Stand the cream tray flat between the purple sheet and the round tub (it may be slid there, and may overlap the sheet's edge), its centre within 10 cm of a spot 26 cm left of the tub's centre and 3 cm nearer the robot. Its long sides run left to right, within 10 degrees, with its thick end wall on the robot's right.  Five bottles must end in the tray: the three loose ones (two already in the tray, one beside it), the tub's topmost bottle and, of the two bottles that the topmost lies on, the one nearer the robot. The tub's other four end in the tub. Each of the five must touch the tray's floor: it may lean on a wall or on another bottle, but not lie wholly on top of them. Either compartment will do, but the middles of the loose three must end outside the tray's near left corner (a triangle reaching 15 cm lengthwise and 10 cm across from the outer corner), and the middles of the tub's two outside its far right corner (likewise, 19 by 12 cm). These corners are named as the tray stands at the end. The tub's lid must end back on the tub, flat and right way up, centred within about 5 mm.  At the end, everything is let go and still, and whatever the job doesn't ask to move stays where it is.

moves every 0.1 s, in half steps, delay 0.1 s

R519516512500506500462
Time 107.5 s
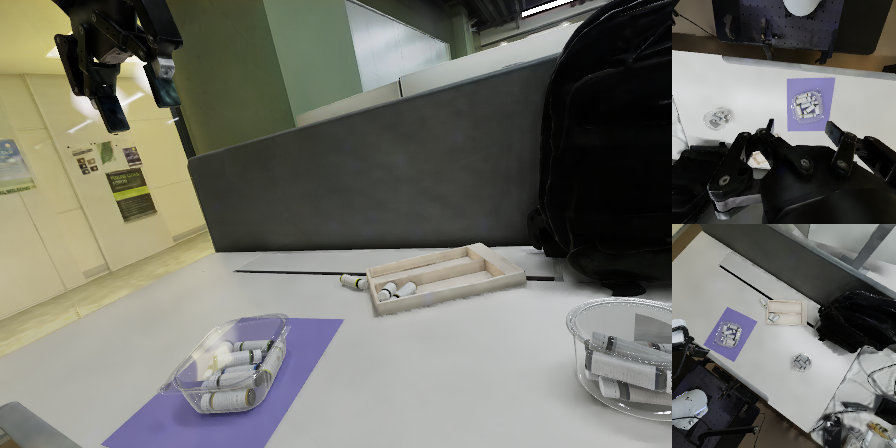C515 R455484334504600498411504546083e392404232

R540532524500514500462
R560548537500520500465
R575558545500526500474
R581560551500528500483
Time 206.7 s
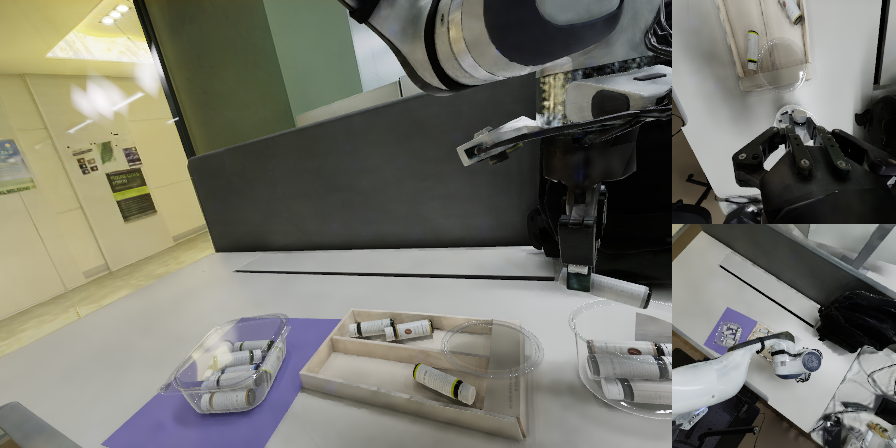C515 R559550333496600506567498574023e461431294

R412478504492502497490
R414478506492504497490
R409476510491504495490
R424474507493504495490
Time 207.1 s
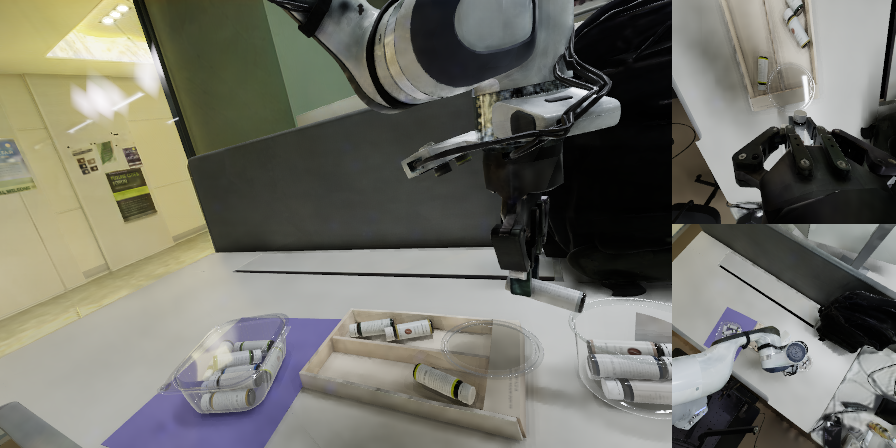C515 R546551337496600503569500572023e453425295

R421478509493502495490
R419484510493504495490
R413490512493504495490
R427488509493502495490
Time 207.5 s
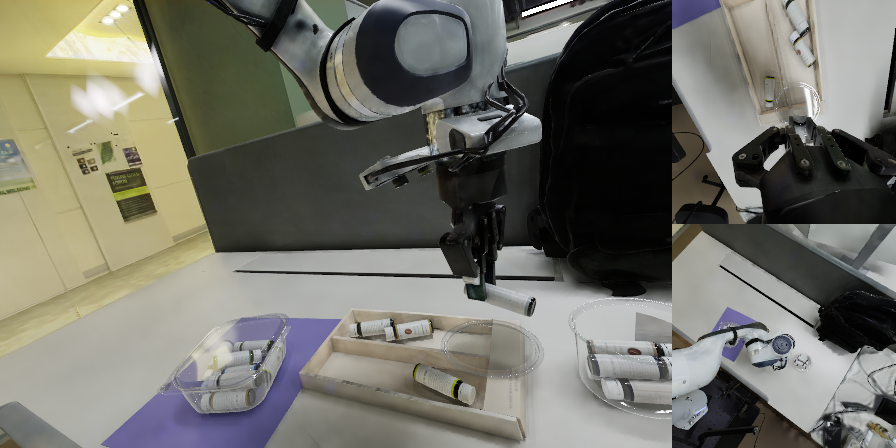C515 R535552341498600501571500571023e447421296

R427492509493502495490
R425496511493502495490
R419500512493504493490
R434496508493502495490
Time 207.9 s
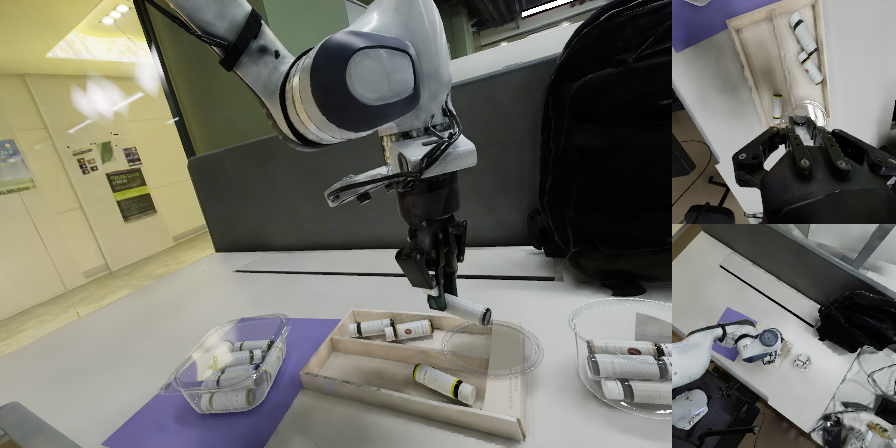C515 R523556345499600499572501569023e442419298

R431498510495502494490
R431498512495502494490
R423502515495504492490
R437496512495502494490
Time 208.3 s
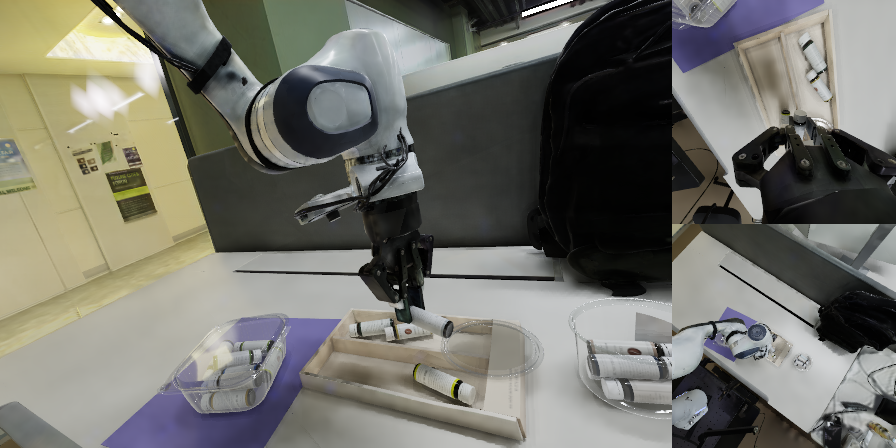C515 R513560349501600497574501568023e438418300

R433498514495502494490
R431500516495502494490
R425502519495502494490
R439498514495502494490
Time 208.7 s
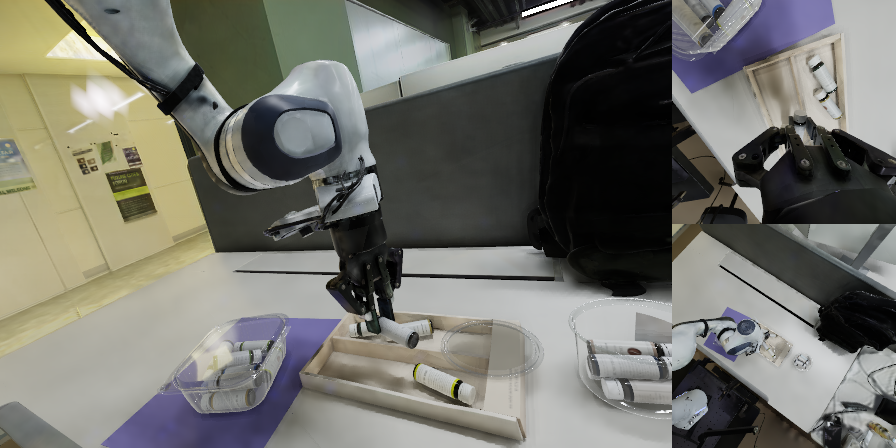C515 R502564352503600496575501566023e434418302

R435502516495502494490
R435504518495502494490
R436508520495502494490
R449504517495502494490
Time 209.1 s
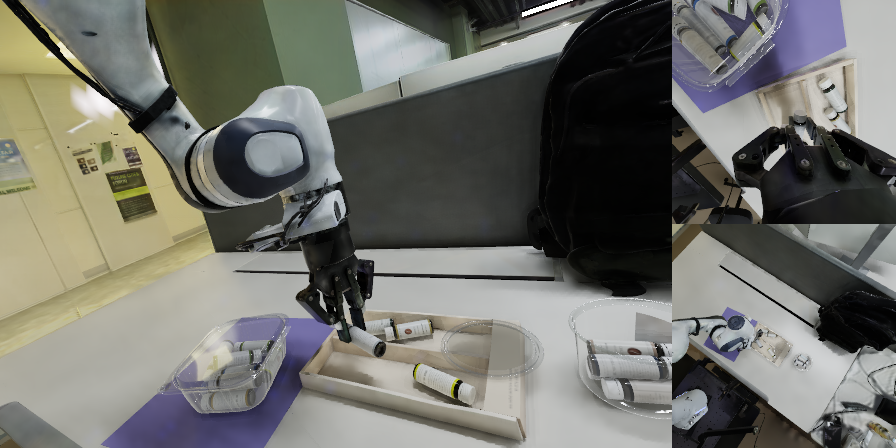C515 R491567356504600494576501565023e429418304

R467514511497500494490
R482520506497500494490
R492526503
R496524504
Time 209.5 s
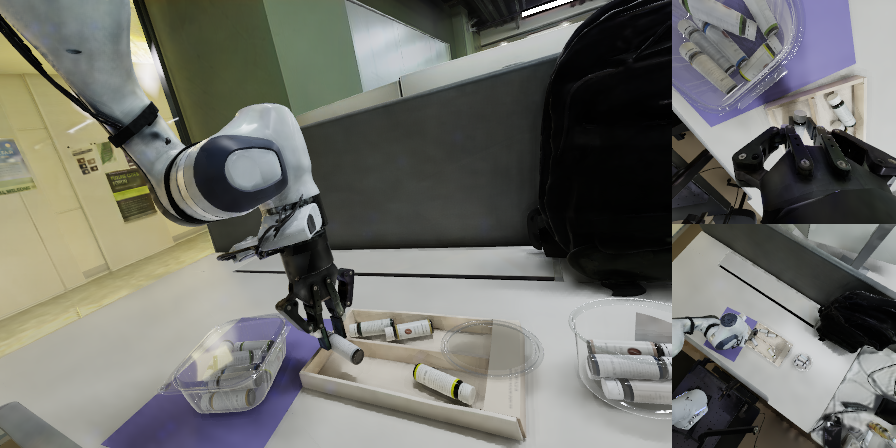C515 R484571357505600493577501564023e426419306

R499522506
R501516508
R503514510
R505512512
